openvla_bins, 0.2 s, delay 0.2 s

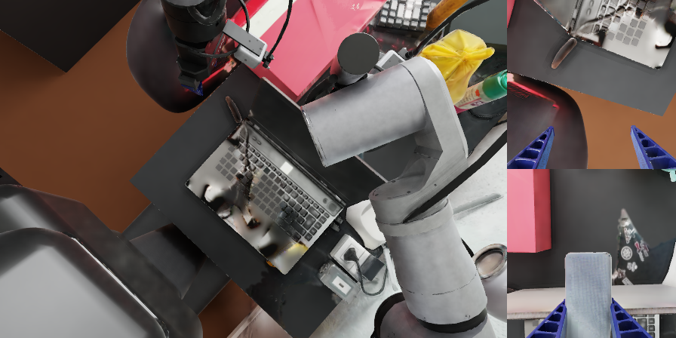R 160 -89 589, 20 -18 96, 74 67 -2, 36. L -90 -180 640, 1 31 95, -33 90 -29, 70. Camera 873, 2 -7 -100

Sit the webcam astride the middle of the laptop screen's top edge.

127 129 132 128 128 128 0 128 128 128 128 128 128 174
